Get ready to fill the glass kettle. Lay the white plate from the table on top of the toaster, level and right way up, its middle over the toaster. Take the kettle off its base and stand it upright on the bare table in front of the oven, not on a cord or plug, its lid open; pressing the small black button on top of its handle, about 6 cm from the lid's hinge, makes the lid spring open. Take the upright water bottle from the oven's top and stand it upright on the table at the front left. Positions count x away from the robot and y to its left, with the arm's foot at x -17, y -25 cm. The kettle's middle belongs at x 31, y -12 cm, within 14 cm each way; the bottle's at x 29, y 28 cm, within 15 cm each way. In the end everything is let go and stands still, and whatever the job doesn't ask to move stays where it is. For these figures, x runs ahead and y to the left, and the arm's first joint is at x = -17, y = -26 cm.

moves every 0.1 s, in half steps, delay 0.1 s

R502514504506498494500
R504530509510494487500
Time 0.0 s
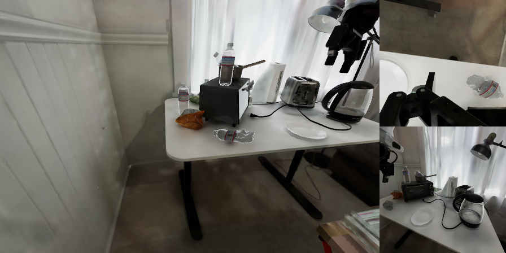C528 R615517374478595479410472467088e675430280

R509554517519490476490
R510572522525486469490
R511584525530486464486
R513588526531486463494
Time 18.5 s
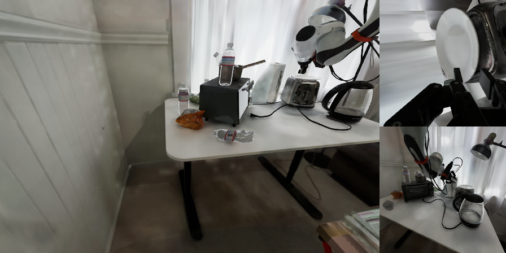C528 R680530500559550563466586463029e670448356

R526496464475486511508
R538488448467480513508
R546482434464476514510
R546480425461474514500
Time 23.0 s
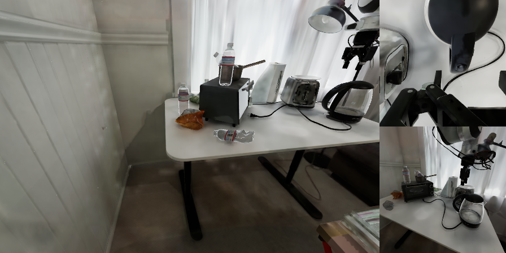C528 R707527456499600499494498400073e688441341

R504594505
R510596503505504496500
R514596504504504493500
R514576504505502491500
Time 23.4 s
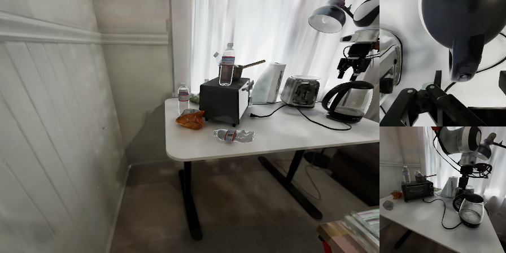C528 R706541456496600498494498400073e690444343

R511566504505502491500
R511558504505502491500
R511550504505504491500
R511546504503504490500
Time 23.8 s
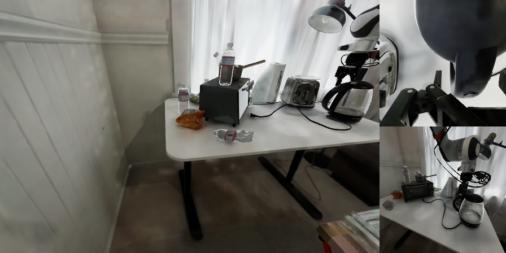C528 R707550456496600498494498400073e692446345

R511534504503504490500
R509524505503504490500
R506516506505504491460
R506512506505504491460
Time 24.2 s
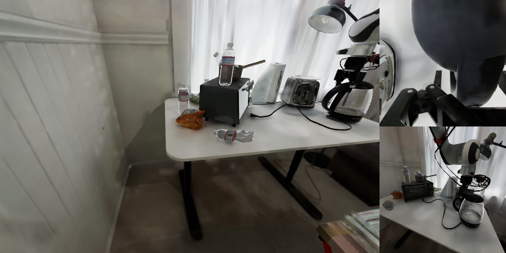C528 R708554456496600498494497400072e693447346

R507510504505504491460
R507510504505504491460
R504510500502502492460
R503506499503502495460
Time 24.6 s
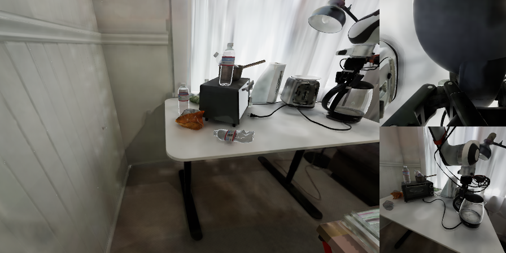C528 R708554457498600499493499400039e692447346

R504504498502500497461
R505502499502500497461
R505502499501500498461
R506502497
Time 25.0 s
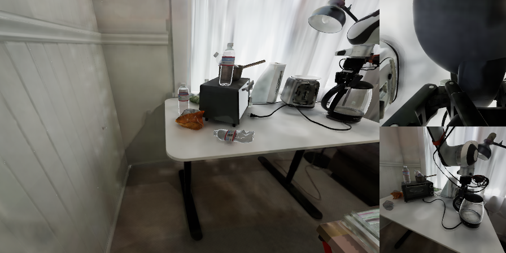C528 R708555457499600500493500400038e692446346

R506502497
R506502497
R504502498
R502488497
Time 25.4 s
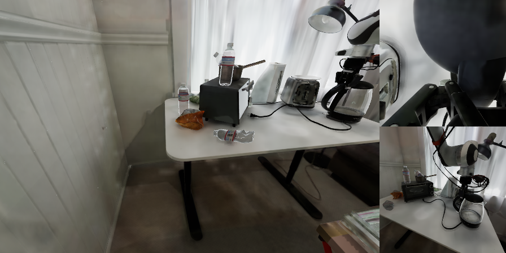C528 R709554457500600500493500400038e692446346

R502472497
R502448497
R502426497
R499396497
R494366499
R492354502
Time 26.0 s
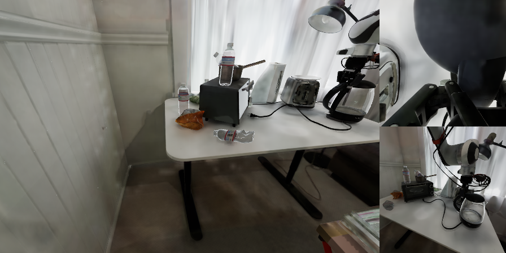C528 R710552456500600500492500400038e691445345

R488352505
R485380505
R481410505500494504490
R480434507500494504490
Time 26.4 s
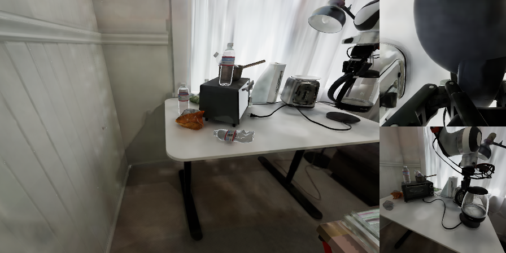C528 R711540456502600500490500400038e688442342

R478446506499494506490
R480448507499494506490
R482448508499494506490
R484452507500494504490
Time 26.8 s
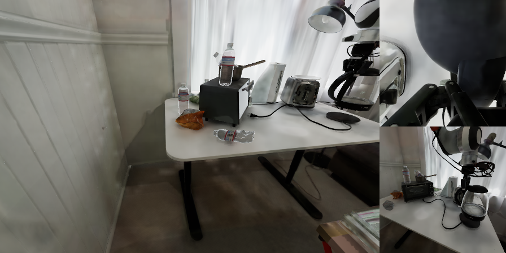C528 R710538456502600500491500400038e688442342

R489462503
R494478499
R499494495
R503506495
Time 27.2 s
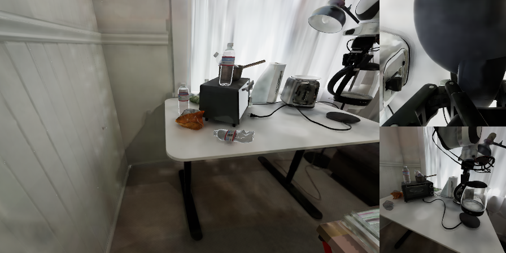C528 R708532457500600500493500400038e687441341

R504510498
R503510499
R504508500
R504508500
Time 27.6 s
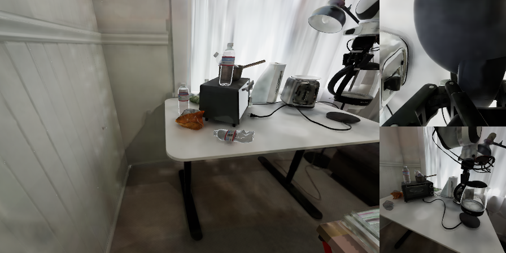C528 R708532457500600499494499400038e687441341

R504506500
R504504500
hold
hold
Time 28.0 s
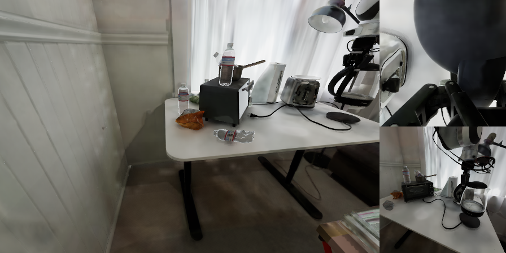C528 R709532457500600499493499400038e687441342

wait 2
R475498492
R449496484
R421496472
R403492464
R395488457
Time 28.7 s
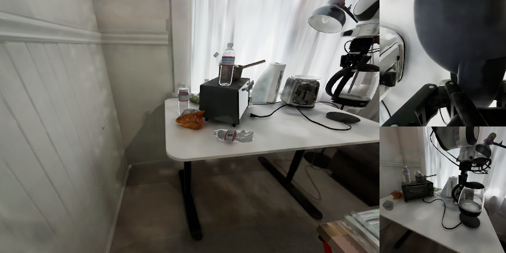C528 R703533455499600499495499400038e686440340

R423488462502504497490
R428488460502506497490
R428490460502506497490
R419492457504506498490
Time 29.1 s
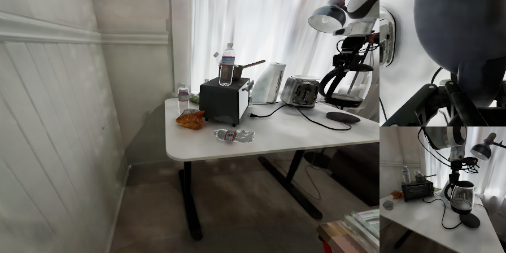C528 R690532451498600498497498400038e680437336

R432492465504506498490
R426492464502506497490
R423490462502506497490
R415490459502506497490
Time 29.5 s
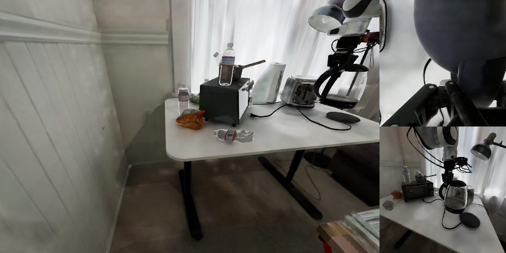C528 R680532447498600498497498400038e675434332

R431490467504506498490
R427490466505506496490
R425490465505506496490
R417492460504506498490
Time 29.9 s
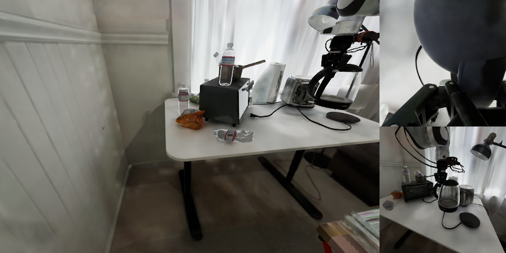C528 R668532442498600498498498400038e670432328

R433492468504508498490
R430492466504508498490
R427492466505506496490
R417492463504506498490
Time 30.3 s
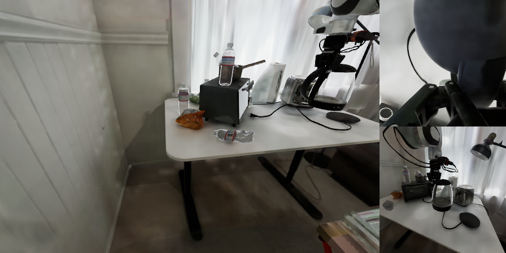C528 R657532438498600498498498400038e666430325

R432492470504506498490
R429492468504506498490
R426492468504506498490
R418492466504506498490
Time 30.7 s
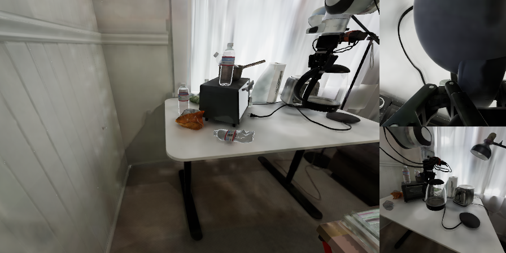C528 R646532434498600498499498400038e663430321

R433492472504506498490
R429492470504506498490
R428492469504506498490
R418494466504506498490
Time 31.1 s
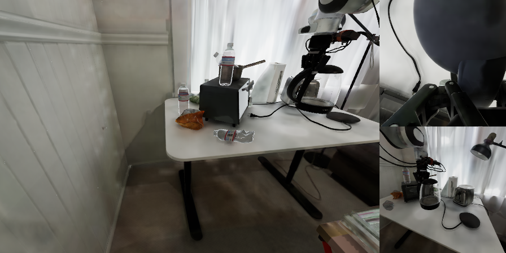C528 R635532429499600498499498400038e660429319

R433492472504506498490
R428492472504506498490
R427492471504506498490
R417492468505506499490
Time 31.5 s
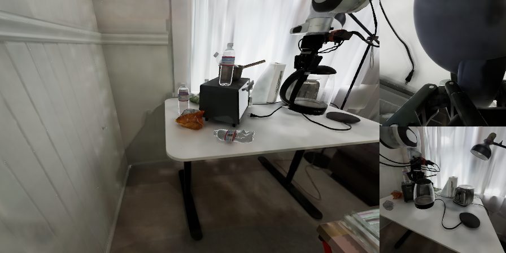C528 R624532425499600498500498400038e658429317

R432494474504506500490
R431498471504506500490
R428504469503508499490
R419508469504508498490
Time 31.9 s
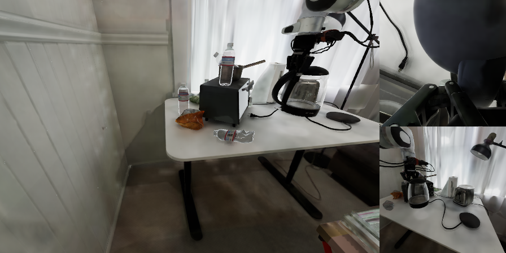C528 R613532421499600498500498400038e657429316

R422530471504506498490
R430552477503504499490
R448560486
R466576494
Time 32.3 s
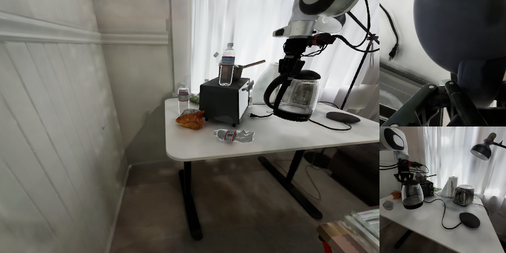C528 R602537416499600499500499400038e656429317

R477586500501506498490
R482574503503506499490
R482570503
R480566502
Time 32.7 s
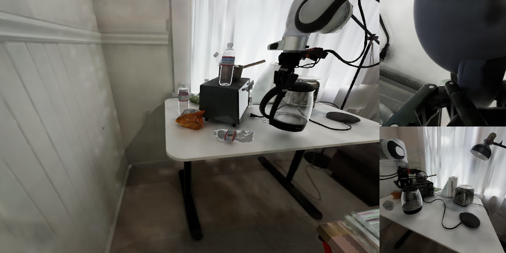C528 R600549414499600499499499400038e657431324

R482552503
R485540503
R486530504
R491524504
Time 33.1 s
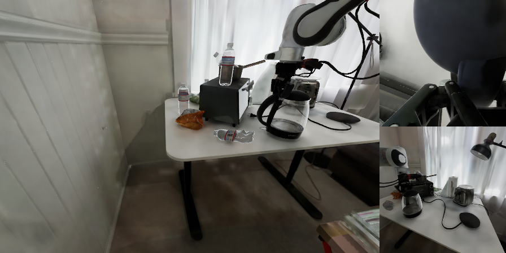C528 R599557414498600498499498400038e659433330

R491516504
R492508502
R492506502502504497524
R493506500502504497524
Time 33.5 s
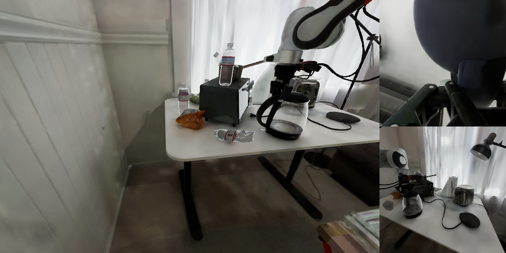C528 R599559415498600499499499400038e659433331

R493504500501504498524
R493504500501504498518
R486484496501502498509
R477464496
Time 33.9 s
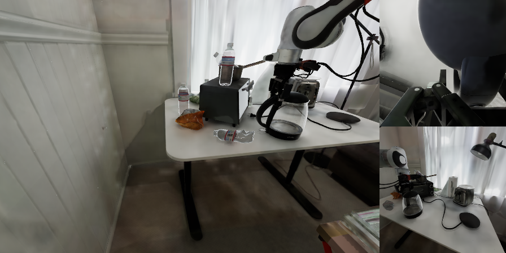C528 R598558416499600500498500400063e659433331

R461436496498502499477
R448414490497504498477
R439418485492504498460
R435428485492506498460
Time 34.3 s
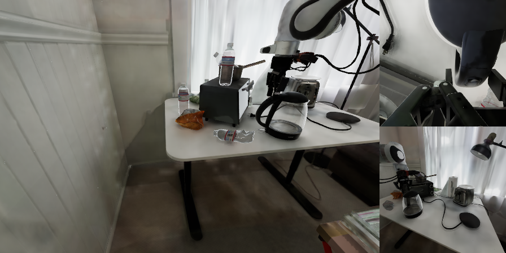C528 R593549418499600503498503400045e657432329

R453458482491504499460
R474486480491504499469
R492504482489504498479
R501510482489504498489
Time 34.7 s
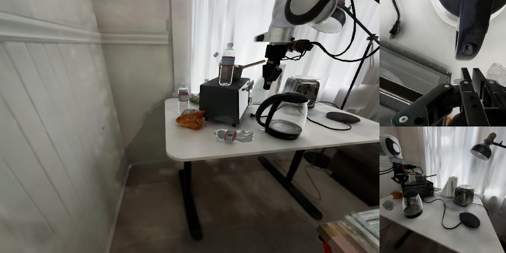C528 R585540418500600504497504400006e656432327

R500510484489502498500
R499510486491502499500
R495510488492502502500
R493508491494502503500
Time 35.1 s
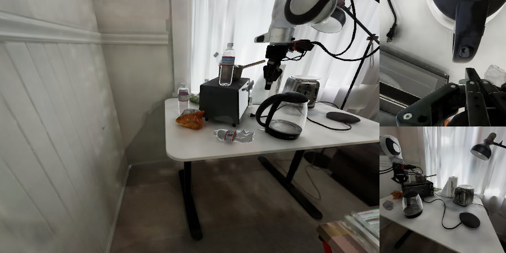C528 R586541416501600502496502400000e656432328

R494504494
hold
hold
hold
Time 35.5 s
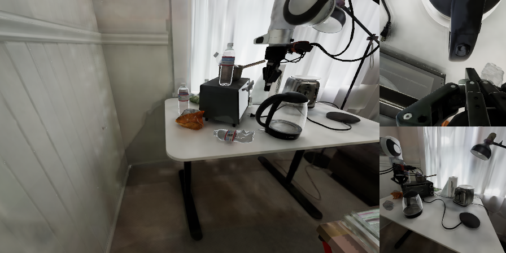C528 R585542415500600500496500400000e656432329

hold
hold
hold
hold
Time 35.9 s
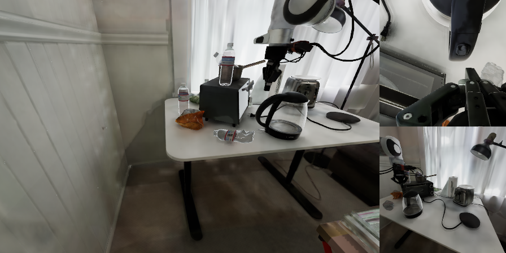C528 R585542416499600500495500400000e656433329

hold
R506516506501504498500
R512530512501508498500
R516544512501508498500
R522552513
R522550513
R519544511
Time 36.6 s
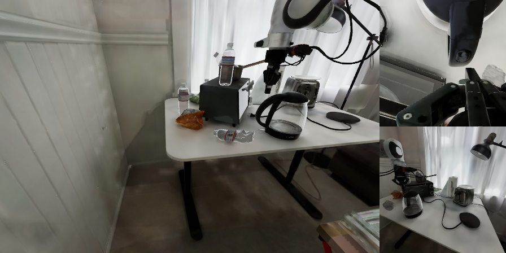C528 R587546416500600497492497400000e657433331

R515536511507500500500
R513532510507500500500
R511528509508500498500
R513528510508500498500
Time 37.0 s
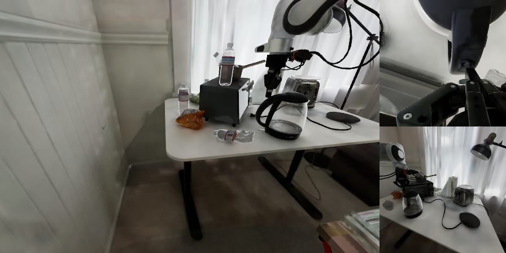C528 R589549416500600496491496400000e658434333

R513530510510500499500
R513530510509500501500
R504508509507498500500
R495486509507498500500
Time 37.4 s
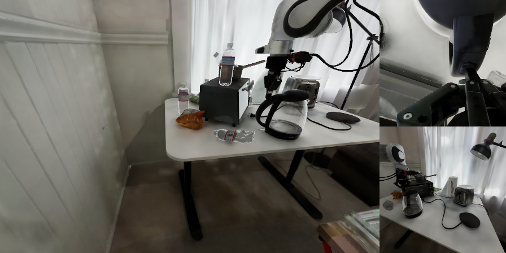C528 R589551416499600497491497400000e658434334

R485458510506498497500
R476430509506498497500
R479416504
R486410501
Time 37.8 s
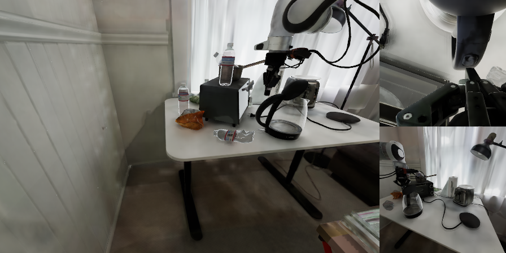C528 R587546418499600498492498400000e657434333

R495436497
R500462496
R503486495
R503498495
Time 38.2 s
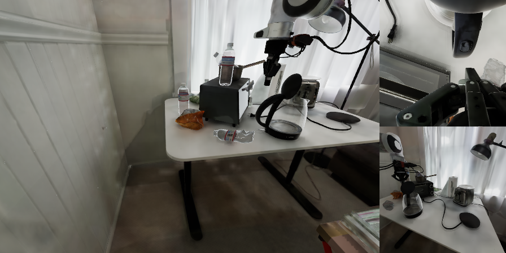C528 R585536418500600500491500400000e656432329

R502500497
hold
hold
R504500500
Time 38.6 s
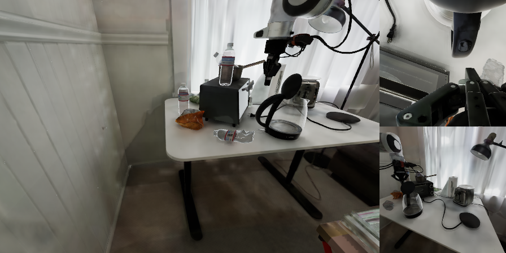C528 R585536417500600500492500400000e656432329

R504500500
R504500500
hold
hold
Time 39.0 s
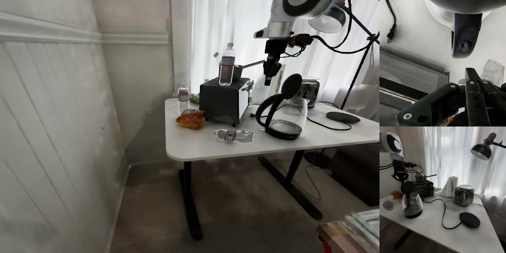C528 R585536418500600500492500400000e656432328

hold
hold
hold
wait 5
R499478502503508506514
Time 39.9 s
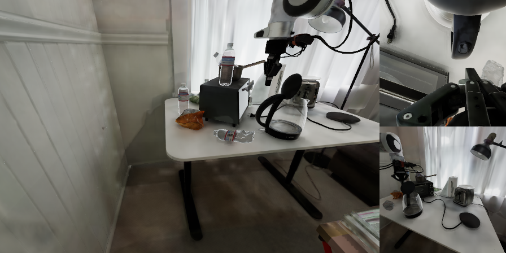C528 R586536417501600500492500400000e656432328

R499458502505514512508
R497426505512522519519
R497406510517528522510
R494398515520534526524
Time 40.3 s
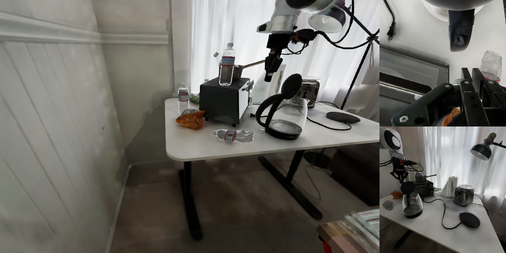C528 R584530417493600500484499401015e655431323

R489400519522536527514
R480412526522538527523
R473424535522540527516
R459438543519542527519
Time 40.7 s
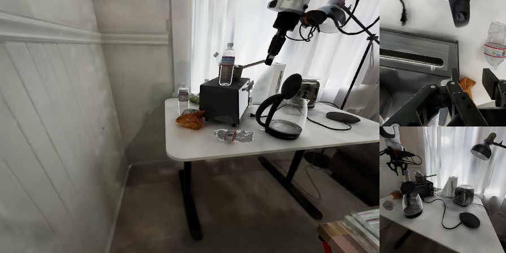C528 R581513419480597512468505405040e654428311

R448448549516542528510
R438456554515542530519
R428458555514542531510
R419458555514542531518
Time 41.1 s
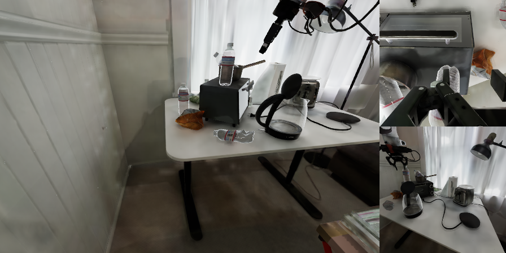C528 R575503426471592526449508414060e653428307

R414458556513542533509
R414458561513540533517
R416456564513538533509
R424460562511532529513
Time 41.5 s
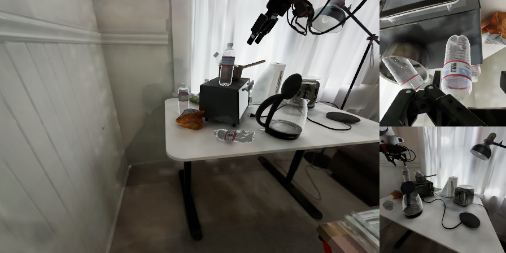C528 R564496432464584541432506427079e653428308

R433466558510528527505
R449478547505518519500
R465486535501510514500
R475492527498506511500
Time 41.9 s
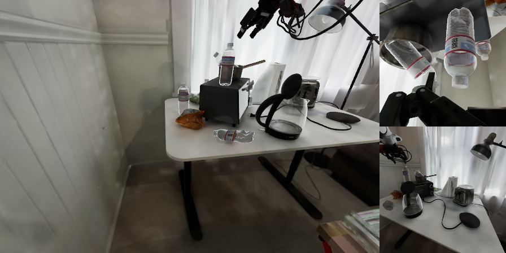C528 R557492437463578550423503437088e653429313

R481492524499504509500
R482494519500502507500
R483496518500502507500
R485498514
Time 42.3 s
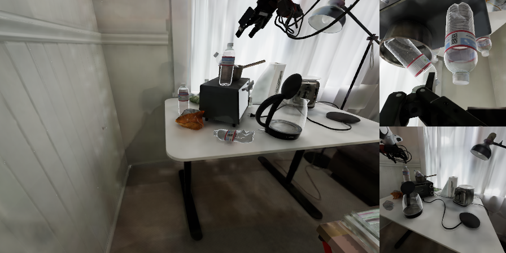C528 R556491439462577551422501438088e653429315

R488500512
R493500508
hold
hold
